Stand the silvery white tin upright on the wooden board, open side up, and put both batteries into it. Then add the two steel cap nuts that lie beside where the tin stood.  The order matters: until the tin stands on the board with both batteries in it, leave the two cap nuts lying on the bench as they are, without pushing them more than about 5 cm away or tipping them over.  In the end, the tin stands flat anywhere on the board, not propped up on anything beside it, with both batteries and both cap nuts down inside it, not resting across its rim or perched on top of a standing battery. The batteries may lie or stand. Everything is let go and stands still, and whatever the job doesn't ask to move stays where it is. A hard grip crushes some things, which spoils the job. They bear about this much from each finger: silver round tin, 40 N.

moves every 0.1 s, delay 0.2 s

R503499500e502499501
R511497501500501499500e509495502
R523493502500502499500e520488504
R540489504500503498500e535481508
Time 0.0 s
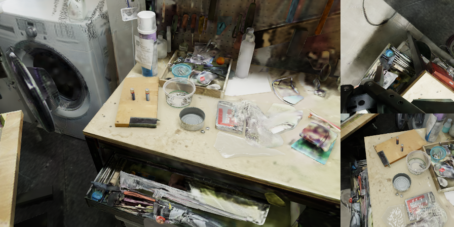C543 R405597367502600495467505594088e284536371

R558487508500505497500e551475511
R575488512500506497500e567471515
R589491516499507497500e582471518
R602496519499507497500e595473520
R612504523500507497500e606479522
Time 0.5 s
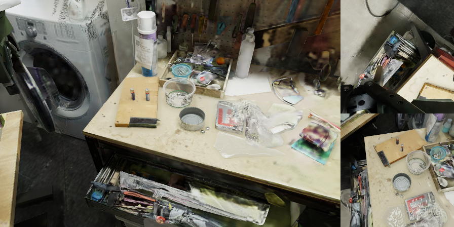C543 R419593368506600495470507595088e295531373

R620513526500507497500e614488524
R624523530501507497500e618499524
R626534533502507497500e620510524
R624544535502506496500e619522523
R620553535503506496500e614533521
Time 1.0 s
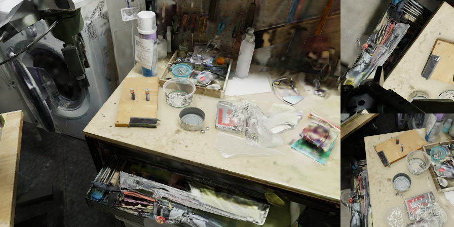C543 R456596377512599494477508597088e328526380

R613560534504506496500e607542519
R604564534505506496500e598550518
R593566534505505496500e588554516
R582564533505505496500e576556513
R569560530505505497500e564554511
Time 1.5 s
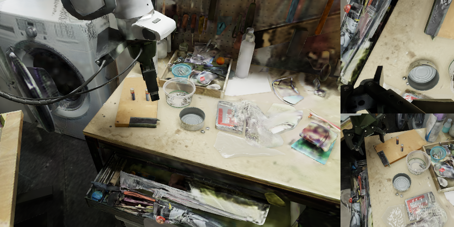C543 R494617390516599497483506598088e364536387

R557551526505504497500e552549508
R545540520504504497500e539541506
R533526514503503497500e527529503
R521512509503503498500e516518501
R513503506503502498500
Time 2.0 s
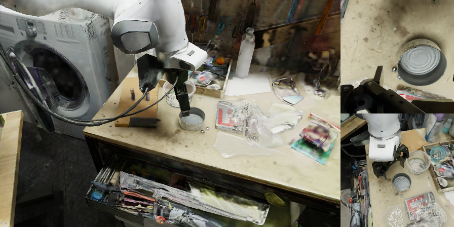C543 R514639399518598500486503599088e384551391

R508498503503502499500
R505498502
R504499501
R502501501
R502502501
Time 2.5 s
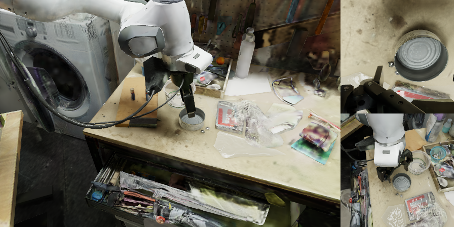C543 R518640401520598501487502599088e387555391

R501502501
hold
hold
hold
hold
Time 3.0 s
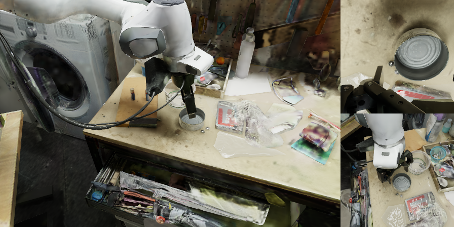C543 R519641401520598502489500599088e387556391

hold
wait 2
R501503490499500500460
R503506480499500500460
R505515478499500500460
R507521480499499500460
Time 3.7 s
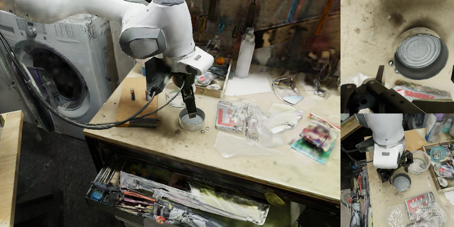C543 R519641400520598502489500599079e388556390

R508524487500498499468
R510522492500497499478
R510517496500496498488
R510513498500496498500
R509510500500496497500
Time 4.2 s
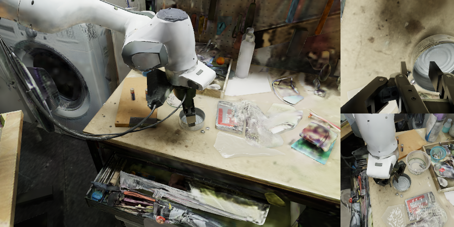C543 R519648394518598502492500600032e390559389

R509509500500496497500
R508509501499497497500
R508510500499497497500
R507509500499497498500
R507506500500497498500
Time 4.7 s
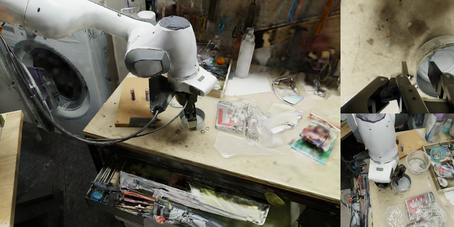C543 R521652394518598502491500600032e392561389

R506503500500497498500
R506501500500497497500
R505500500500497498500
R505500500499497498500
R504501500499497498500
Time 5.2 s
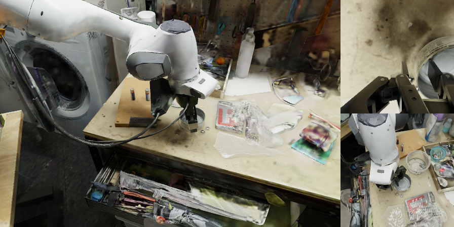C543 R521654394518598502491500600032e392562389

R503501500500497498500
hold
hold
hold
R498500500
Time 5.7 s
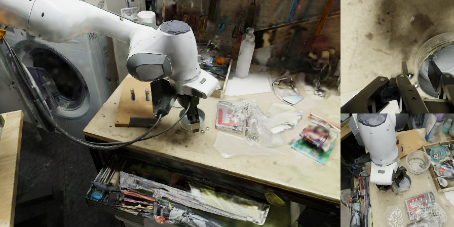C543 R523654394520598502488500599032e393563389

R498500500
R498500500
R498500500
R498500500
R498500500
R498499500
R498499500
R498498500500500500468
R498498500500500500468
R498498500500500501472
R498498500500500501482
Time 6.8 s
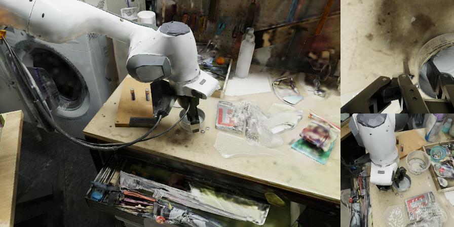C543 R523654394521598502488500599023e393563389

R498497500500500501493
R498497500500500501495
R497486499500500501495
R496475499500500501495
R493455500500499501495
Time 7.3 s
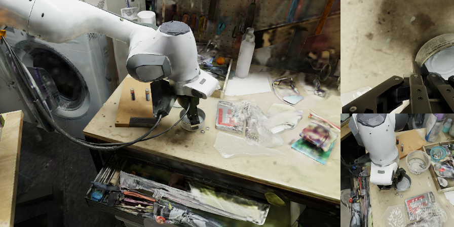C543 R523654394521598502488500599005e392562389

R491439500499497501495
R482439512499489501495
R474445523499482501495
R468467533499479502495
R464486537498478502495
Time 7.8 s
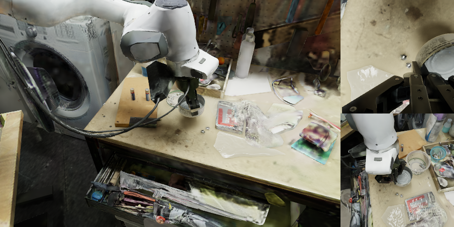C543 R521637396522598504482500598005e388556388

R465500534498481502495
R466505533498481502495
R467505532498481501495
R471502530498482499495
R472501531498482498495
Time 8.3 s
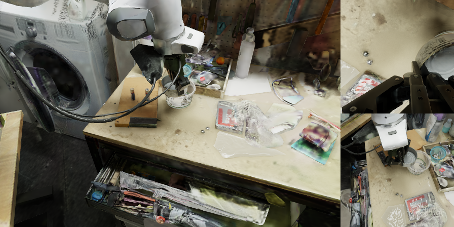C543 R509630410518598510457498590005e380547389

R472500532498482498495
R473500531498483498495
R474499531499483498495
R474499532499483498495
R476499530499484498495
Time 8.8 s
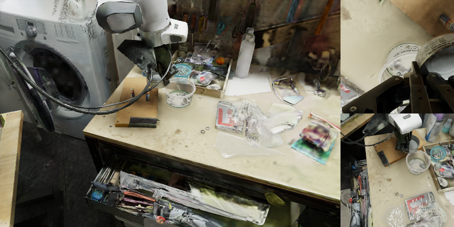C543 R498631424514598514436498577005e374543391

R478501529499486498495
R481503526500488498495
R485504521500491498495
R489504517500493498495
R493503512500495497495
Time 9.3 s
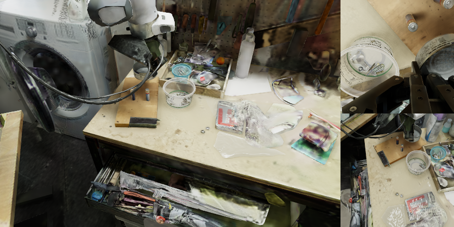C543 R488632437511598516422499562005e369539393

R498505507500498497495
R501507503
R503508501
R505509500
R505508501
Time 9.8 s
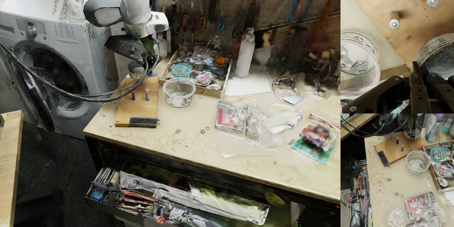C543 R483634441510598516418499557005e367538394

R506508502
R507507502
R508504502
R509502501
R509501501
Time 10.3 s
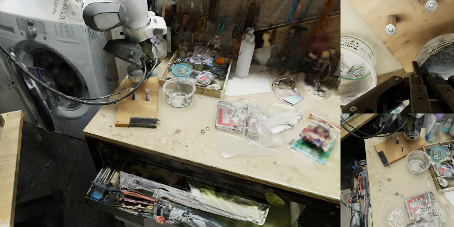C543 R482637442510598516418499557005e367538394

R509500501
R509500501
R508501500
R507501500
R506502500
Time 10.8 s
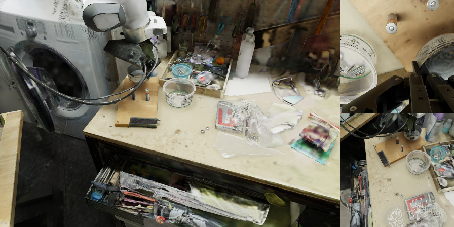C543 R483637442512598516418500557005e367538394

R504502500
R504501501
R503500501
R503499502
R502499501
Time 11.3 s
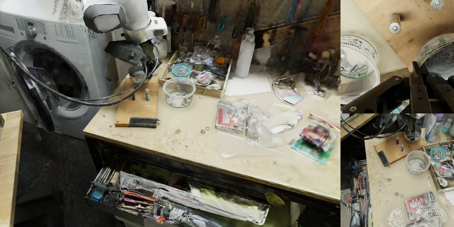C543 R484638442513598516418501558005e368539394

hold
hold
hold
hold
R498500500
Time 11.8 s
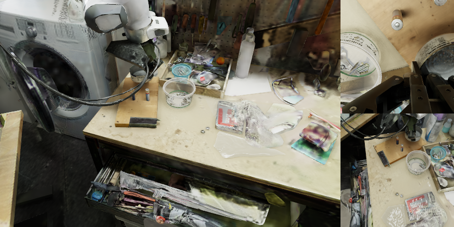C543 R485638442513598516418501558005e368539394

R498500500
R498500500
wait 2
R498509499
R498516499
R498521499
R499520499
R500518500
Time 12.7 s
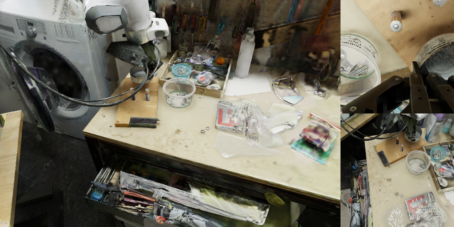C543 R484639442512598516419500558005e369539394

R501515500
R501513500
R501512500
R501511499
R501511499
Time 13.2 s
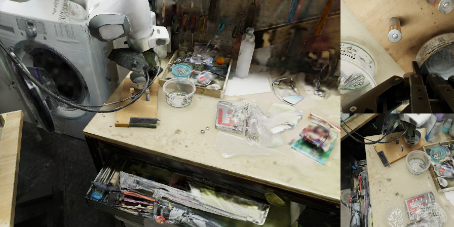C543 R484645442510598516419499559005e371541395

R501510499
R501507499
R501504500
R500502500
R500501500
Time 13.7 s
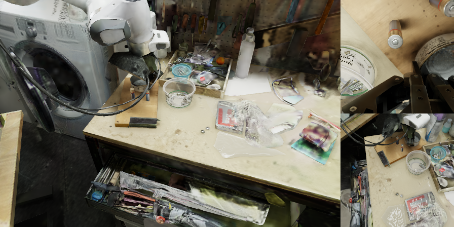C543 R484648442510598516419499559005e372542395

R499501499
R498501499
R498499498
R498499498
R498500498
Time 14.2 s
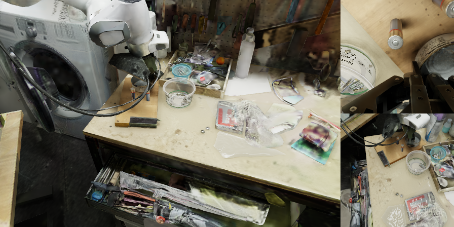C543 R485649442512598516419500559005e372542395

R498500498
R498500498
R498500498
R498500499
hold
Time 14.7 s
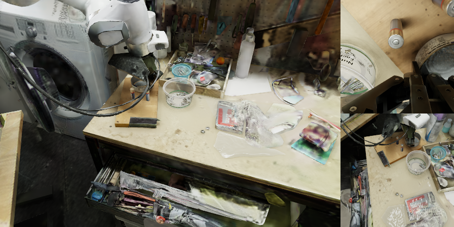C543 R485649442513598516419501559005e372542395

R499500499500499501528
R500500499500500501528
R500499499500500501525
R501498500500500501515
R501488500500500500506
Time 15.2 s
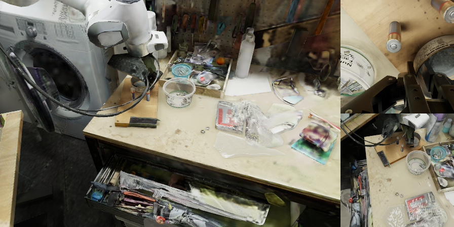C543 R484649442512598516418501558021e371541395

R501478501
R500461500
R499446500
R489452490
R479463481
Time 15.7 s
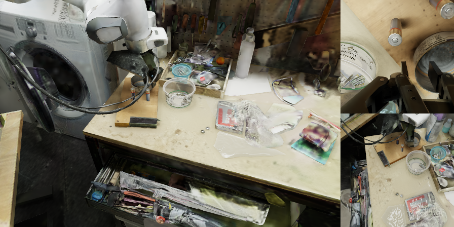C543 R484644442513598516418501558032e369540394

R474478477
R470491475
R470497477
R472499480
R477499484
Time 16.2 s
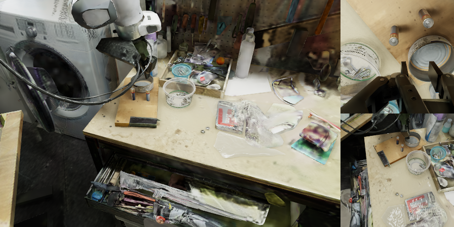C543 R478633435513598516418501558032e361534392

R482498487
R489498492
R492497494
R494497495
R495497495
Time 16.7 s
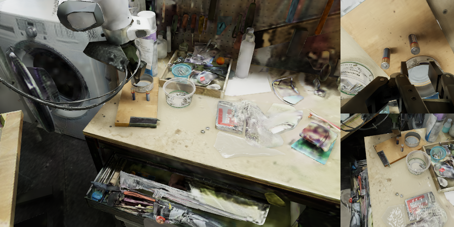C543 R471633430511598515418500557032e354531390

R496497494
R496497494
R497497495
R499497497
R501497499
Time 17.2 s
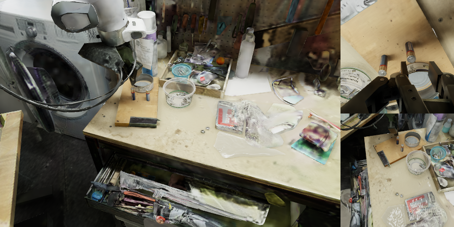C543 R468633427510598515418500557032e352530389

R503497501
R504497501
R504498501
R502498501
hold
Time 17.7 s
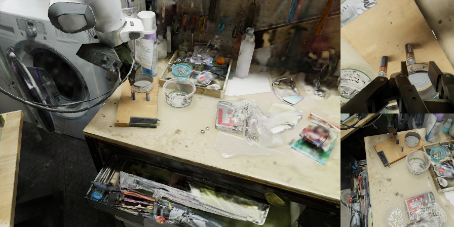C543 R467633427512598516418501558032e350530389

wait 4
R502510500
R503517501
R504522501
R505521502
R506520503
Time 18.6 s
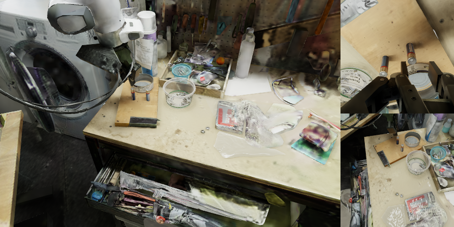C543 R467634427513598516418501558032e350530389

R507518505
R507516505
R506515506
R506515507
R506515507
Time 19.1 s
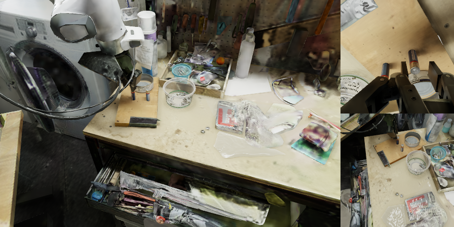C543 R468639426513598516419501558032e353530389

R505514507
R505511507
R504508507
R504506507
R504505507
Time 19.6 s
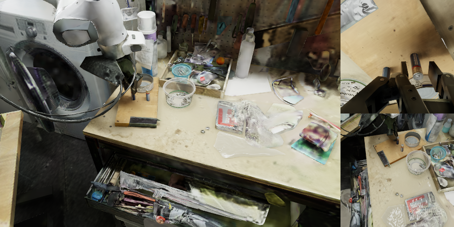C543 R468642426513598516419501558032e354531390

R504505507
R504505507
R504503505
R504501503
R504499501
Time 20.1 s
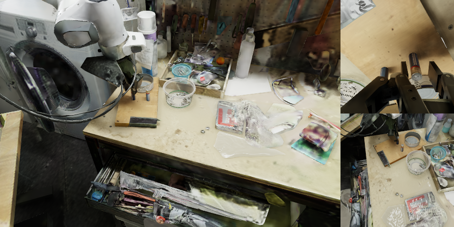C543 R468643427513598516418501558032e355531390

R503499500
hold
hold
hold
R498500499
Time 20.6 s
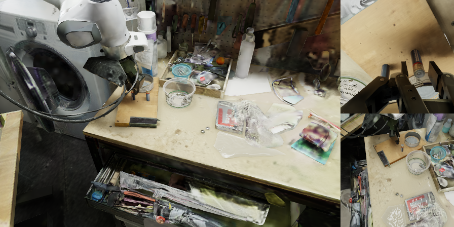C543 R470644428513598516418501558032e357532390

R498500499
R498500499
R498500499
R498500499
R498500499
R498500499
R498499499500501501468
R498499499500501501468
R499499499500501501472
R499499499500500501482
R500498499500500501486
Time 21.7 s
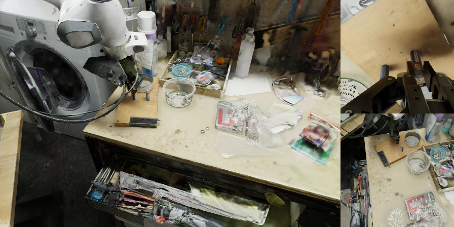C543 R470644428512598516418501558016e357532390

R500498499500500500486
R500487499500500500486
R500476500
R501457506
R502441511
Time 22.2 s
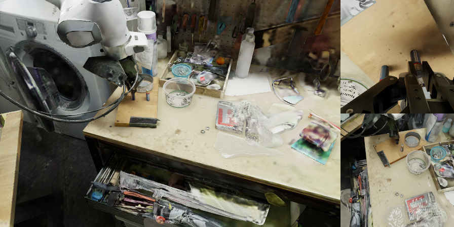C543 R469643428512598516418500558014e356532390

R504450525
R506466537
R507485546
R506499536
R509505533
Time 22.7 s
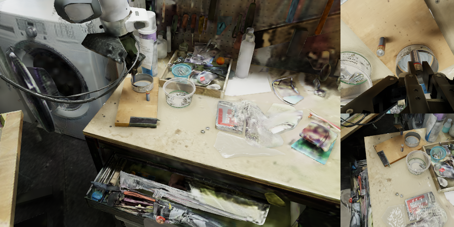C543 R471627435512598518419499558014e353531390

R512507529
R514506528
R513505526
R512504523
R510504517
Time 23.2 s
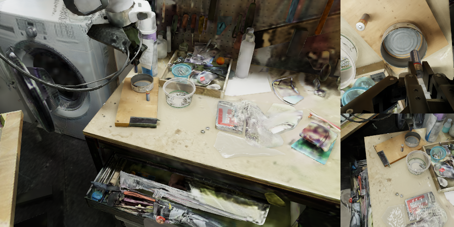C543 R472626447511598518419499558014e356532393

R508507512
R507509509
R506511507
R506512507
R507512508
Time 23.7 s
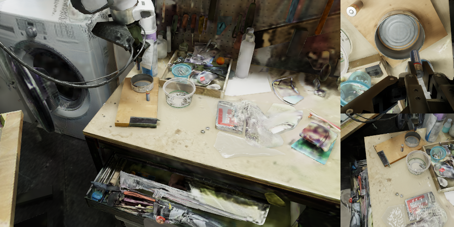C543 R473627452511598518419498558014e359534395

R507512509
R507509508498500497490
R508507506498500497490
R508504505499500497490
R509503504499499497490
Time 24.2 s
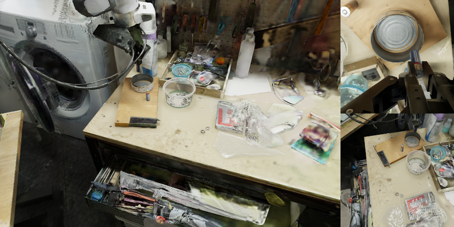C543 R473630453509598517419497558014e361535395

R508503504499499497490
R508503504499499497490
R507504504499499497490
R505503503
R503502502
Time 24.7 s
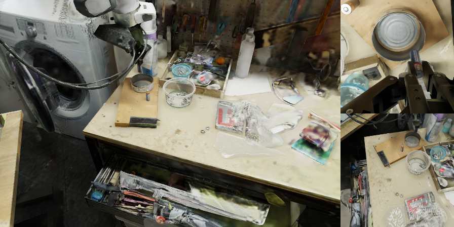C543 R474631454510598517418499558014e362535396

hold
hold
hold
hold
hold
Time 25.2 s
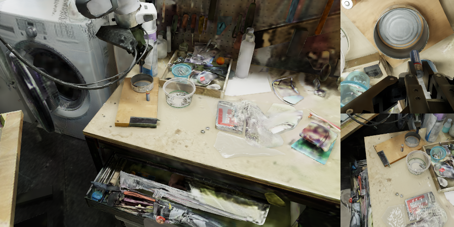C543 R475632455512598517418500558014e363536396

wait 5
R499509499
R499517499
R499522498
R499522498
R499520499
R499517499
R499514499
R499513499
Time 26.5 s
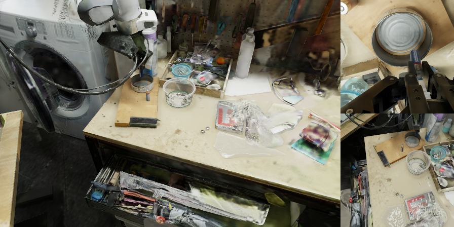C543 R475637454511598517419500558014e364537397

R499513499
R499513500
R499512500
R499509500
R499507499
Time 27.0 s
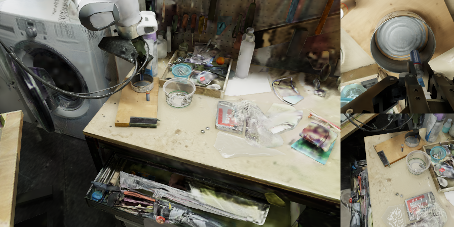C543 R475641454512598517419500558014e365538397

R499504499
R499503499
R499503499
R499503499
R499503499
R499502499
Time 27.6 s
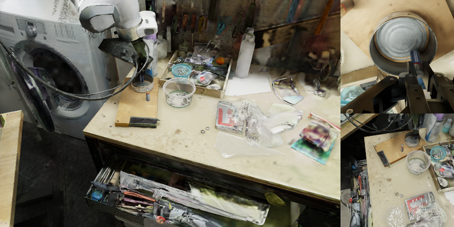C543 R475642454512598517419500558014e366538397

hold
hold
hold
R500499500500499500518
R500499500500500500518
